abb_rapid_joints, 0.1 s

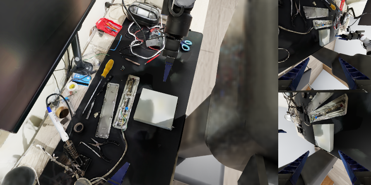R joints -36 -93 72 -128 -120 26 -83, 175 -153 129, 3 68 -73, -2 -73 -68, 103. L joints 8 70 8 -106 123 87 86, 208 244 225, -9 -80 -59, 4 -59 81, 103. Camera 179 201 690, 13 -40 -91, -95 -30 0
T_ROB_R: MoveAbsJ [-36.2,-92.9,72.5,-128.4,-120.2,25.8,-82.8], vmax, fine, tool0;
T_ROB_R: g_MoveTo 103.3;
T_ROB_L: MoveAbsJ [8.5,69.7,8.5,-105.9,123.1,87.2,85.6], vmax, fine, tool0;
T_ROB_L: g_MoveTo 103.4;

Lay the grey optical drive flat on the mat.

T_ROB_R: g_MoveTo 103.4;
